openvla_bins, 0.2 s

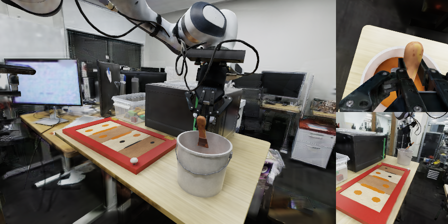R 93 34 444, -25 95 -19, -91 -17 37, 23. Camera 354, 5 -96 -27

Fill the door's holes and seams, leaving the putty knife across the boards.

127 151 135 129 127 127 1
